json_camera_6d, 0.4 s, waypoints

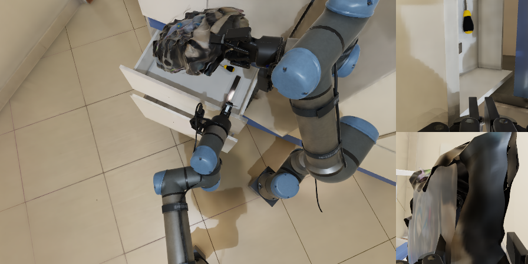R 51 -233 558, -92 -23 32, -26 -25 -93, 52. L 122 -103 800, 35 -63 69, 21 -67 -71, 8. Camera 1269, 0 -26 -97
{"right": {"position": [0.051, -0.233, 0.558], "rotation": [-0.298, 0.940, -0.166, -0.262, -0.248, -0.933], "gripper": 0.052}, "left": {"position": [0.122, -0.103, 0.800], "rotation": [-0.912, -0.398, 0.101, 0.212, -0.667, -0.714], "gripper": 0.008}}

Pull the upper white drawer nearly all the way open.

{"right": {"position": [0.051, -0.233, 0.557], "rotation": [-0.297, 0.940, -0.166, -0.262, -0.247, -0.933], "gripper": 0.014}, "left": {"position": [0.110, -0.080, 0.794], "rotation": [-0.912, -0.397, 0.102, 0.211, -0.668, -0.713], "gripper": 0.000}}
